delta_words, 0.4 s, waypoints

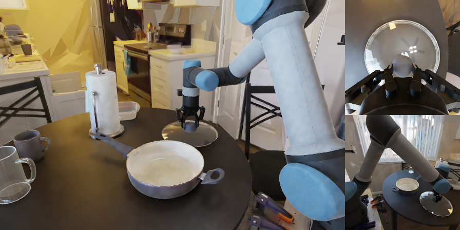R 79 473 931, 0 100 0, 98 0 21, 52. Camera 528, 0 41 91, 100 1 0

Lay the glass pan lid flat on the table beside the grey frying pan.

R right 1 down 5 tipaway 0 close 40
